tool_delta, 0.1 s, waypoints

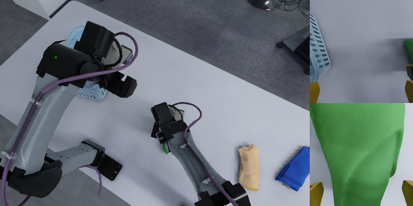R 64 757 177, 10 97 24, 96 -3 -28, 86. L -118 532 300, 22 91 36, 85 0 -52, 89. Camera 803, 0 92 38, 100 0 0

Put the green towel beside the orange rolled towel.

R509496511503503501499 L500499501501500499501
